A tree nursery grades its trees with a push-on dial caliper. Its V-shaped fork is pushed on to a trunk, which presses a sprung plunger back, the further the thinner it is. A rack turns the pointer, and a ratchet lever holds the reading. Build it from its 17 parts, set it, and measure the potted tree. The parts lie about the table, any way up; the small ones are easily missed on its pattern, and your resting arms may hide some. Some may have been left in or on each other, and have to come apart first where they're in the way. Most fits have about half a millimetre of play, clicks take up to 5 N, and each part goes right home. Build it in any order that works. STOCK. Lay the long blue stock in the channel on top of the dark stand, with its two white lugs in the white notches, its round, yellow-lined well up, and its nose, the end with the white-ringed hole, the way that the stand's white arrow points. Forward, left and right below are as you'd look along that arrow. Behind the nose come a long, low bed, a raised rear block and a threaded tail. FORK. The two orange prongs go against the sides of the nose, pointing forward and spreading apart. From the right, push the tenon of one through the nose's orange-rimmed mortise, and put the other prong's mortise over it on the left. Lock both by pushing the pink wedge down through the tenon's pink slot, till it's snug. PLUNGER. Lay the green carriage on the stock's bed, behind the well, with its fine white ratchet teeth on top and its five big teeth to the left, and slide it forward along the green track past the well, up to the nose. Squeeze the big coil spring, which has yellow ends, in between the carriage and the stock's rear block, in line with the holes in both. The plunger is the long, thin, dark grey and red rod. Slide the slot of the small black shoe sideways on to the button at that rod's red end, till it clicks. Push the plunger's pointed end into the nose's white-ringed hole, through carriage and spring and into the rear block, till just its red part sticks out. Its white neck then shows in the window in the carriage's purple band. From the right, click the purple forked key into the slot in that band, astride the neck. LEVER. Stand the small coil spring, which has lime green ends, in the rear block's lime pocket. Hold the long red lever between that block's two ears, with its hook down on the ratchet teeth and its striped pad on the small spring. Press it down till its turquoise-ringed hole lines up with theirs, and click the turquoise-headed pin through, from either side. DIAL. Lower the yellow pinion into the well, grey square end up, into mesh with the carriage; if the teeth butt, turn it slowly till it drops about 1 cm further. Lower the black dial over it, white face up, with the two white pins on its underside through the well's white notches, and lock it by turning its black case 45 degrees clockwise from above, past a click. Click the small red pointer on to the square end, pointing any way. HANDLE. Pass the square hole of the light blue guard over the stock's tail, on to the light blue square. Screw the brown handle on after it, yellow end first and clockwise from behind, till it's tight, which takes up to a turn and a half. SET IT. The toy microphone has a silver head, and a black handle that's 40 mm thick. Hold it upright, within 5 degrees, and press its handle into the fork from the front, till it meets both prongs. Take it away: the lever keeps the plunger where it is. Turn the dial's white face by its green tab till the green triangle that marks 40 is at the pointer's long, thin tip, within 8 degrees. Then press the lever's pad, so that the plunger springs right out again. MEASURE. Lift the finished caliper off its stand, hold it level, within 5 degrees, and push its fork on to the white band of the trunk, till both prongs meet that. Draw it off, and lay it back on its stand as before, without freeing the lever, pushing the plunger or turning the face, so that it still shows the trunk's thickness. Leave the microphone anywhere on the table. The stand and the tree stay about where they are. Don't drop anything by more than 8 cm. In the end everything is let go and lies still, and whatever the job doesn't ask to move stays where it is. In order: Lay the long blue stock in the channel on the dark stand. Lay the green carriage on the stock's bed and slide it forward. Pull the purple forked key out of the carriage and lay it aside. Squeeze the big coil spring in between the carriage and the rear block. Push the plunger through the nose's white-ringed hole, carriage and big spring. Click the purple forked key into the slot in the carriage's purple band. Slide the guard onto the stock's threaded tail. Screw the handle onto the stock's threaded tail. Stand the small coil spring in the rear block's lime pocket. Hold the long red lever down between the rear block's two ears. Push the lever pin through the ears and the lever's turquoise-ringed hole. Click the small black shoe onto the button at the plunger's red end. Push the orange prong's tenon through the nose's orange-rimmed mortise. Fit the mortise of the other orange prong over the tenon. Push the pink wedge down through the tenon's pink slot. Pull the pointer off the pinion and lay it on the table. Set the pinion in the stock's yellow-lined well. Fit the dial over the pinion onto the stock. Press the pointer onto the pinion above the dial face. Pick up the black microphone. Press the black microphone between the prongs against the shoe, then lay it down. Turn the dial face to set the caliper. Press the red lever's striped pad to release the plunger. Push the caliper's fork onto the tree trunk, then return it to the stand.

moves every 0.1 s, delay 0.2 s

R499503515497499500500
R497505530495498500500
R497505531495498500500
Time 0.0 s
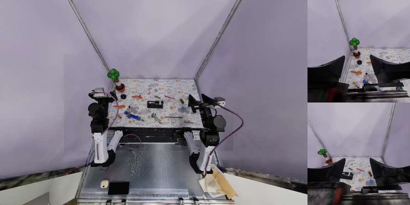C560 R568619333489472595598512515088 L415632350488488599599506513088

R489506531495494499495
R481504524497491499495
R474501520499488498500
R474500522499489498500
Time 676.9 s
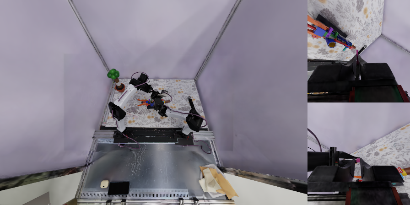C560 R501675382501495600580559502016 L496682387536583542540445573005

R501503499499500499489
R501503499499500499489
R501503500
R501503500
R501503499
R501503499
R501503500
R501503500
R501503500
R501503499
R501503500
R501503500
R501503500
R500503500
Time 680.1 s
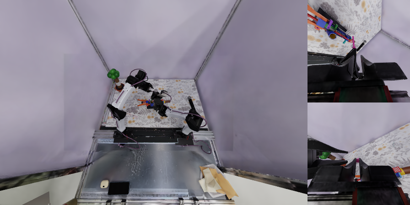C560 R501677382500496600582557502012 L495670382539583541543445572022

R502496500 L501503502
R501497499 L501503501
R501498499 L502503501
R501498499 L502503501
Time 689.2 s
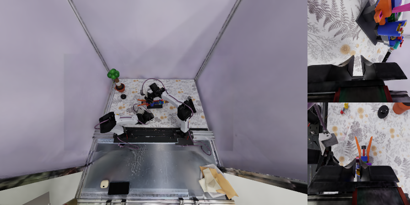C560 R478704368423564497495499600012 L491732342513572568556438555022

R501510497
R502512496
R502514496
R503515495
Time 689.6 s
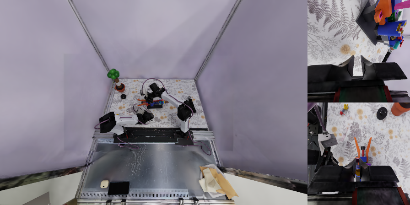C560 R477704369423563498495497600012 L491732342513572568556438555022

R503516495498499498490
R504516495498499498490
R503514495498499498490
R503513495498499498490
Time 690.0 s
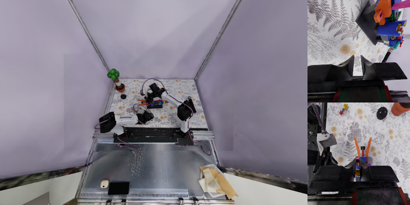C560 R477705369423563498495497600012 L491732342513572568556438555022

R503512495498499498490
R503512495498499498490
R504512495498499498490
R504512495498499498490
R503510495498499498490
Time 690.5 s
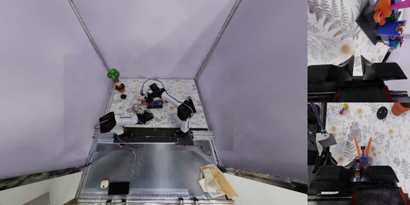C560 R477705369423563498495497600012 L491732342513572568556438555022

R503509496
R503508496
R503508496498499498490
R502508496497500498490
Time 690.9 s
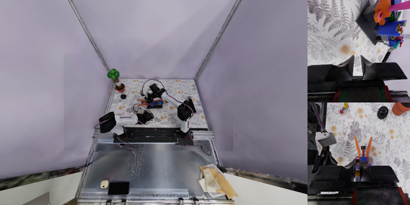C560 R478706368423563498494497600012 L491732342513572568556438555022

R502508497497500498490
R502508497497500498490
R502508497497500498490
R502508497497500498490
R502507497497500498490
R502507497497500498490
R502507497497500498490
R502507497497500498490
R502507497497500498490
R503506497497500498490
R503505496497500497490
R503503496497500498490
R503502496497500498490
R503500496497501498490
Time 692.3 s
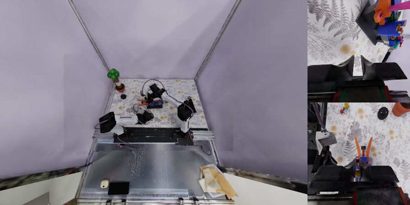C560 R478706368422563497493496600012 L491732342513572568556438555022

R503499496497501497490
R502496496497501498490
R502494497498501498490
R501494498
R501494497
R501494498
R501494498
R501494498
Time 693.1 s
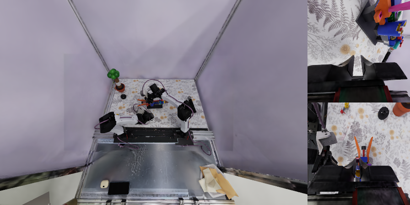C560 R478706368423563497493496600012 L491732342513572568556438555022

R501494499
R501494500
R496488507504501503490
R494482512507501505490
